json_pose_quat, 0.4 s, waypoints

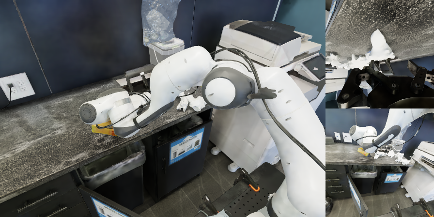R 744 261 105, 61 -51 -60, 67 75 4, 88. Camera -33 499 737, 66 -42 -62, -53 -85 1
{"arm": {"position": [0.744, 0.261, 0.105], "rotation": [0.423, 0.327, 0.833, -0.142], "gripper": 0.088}}

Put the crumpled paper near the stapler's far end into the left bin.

{"arm": {"position": [0.738, 0.237, 0.071], "rotation": [0.432, 0.262, 0.856, -0.111]}}
